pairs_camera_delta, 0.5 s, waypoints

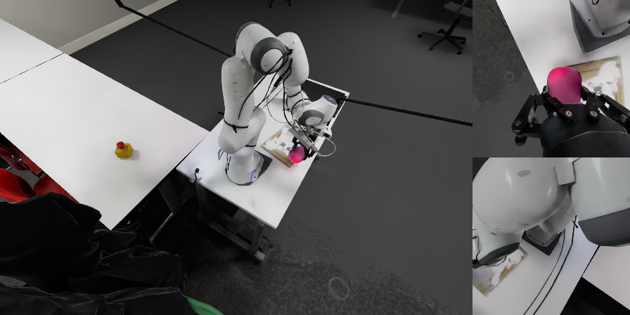R 328 -16 1224, -20 68 71, -54 -68 50, 71. Camera 1052, 0 -59 -81

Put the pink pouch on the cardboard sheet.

position x=-18 y=-71 z=+59 rotation rx=-0.6 ry=-0.3 rz=+0.9 grip=-40
